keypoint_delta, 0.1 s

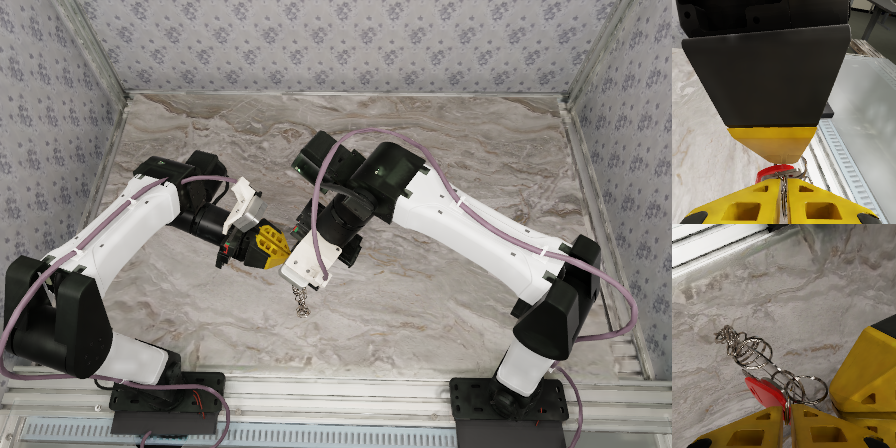R -59 680 324, -50 86 -12, -79 -40 46, 3. L -91 679 333, 91 25 -33, -27 -21 -94, 1. Camera 925, -1 87 50, 100 1 0

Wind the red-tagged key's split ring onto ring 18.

R502526516483472447491477445 L497504496500502501497501493
